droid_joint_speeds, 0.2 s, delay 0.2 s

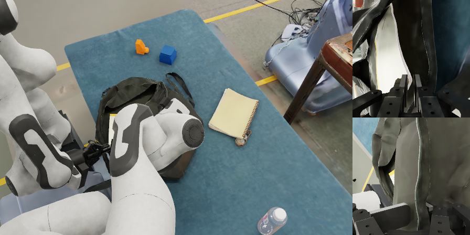R joints 84 -45 -71 -162 3 148 -62, 310 -3 201, -18 67 -72, 48 -58 -66, 0. L joints -79 6 -14 -166 67 115 -128, 163 41 78, 84 26 -48, -46 -16 -88, 8. Camera 172 -516 1048, 25 48 -84, 89 -45 0

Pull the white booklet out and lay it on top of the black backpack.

[0.00, 0.00, 0.00, 0.00, -0.01, 0.00, 0.01, 1.00, 0.00, 0.00, 0.00, 0.00, 0.00, 0.00, 0.02, 1.00]
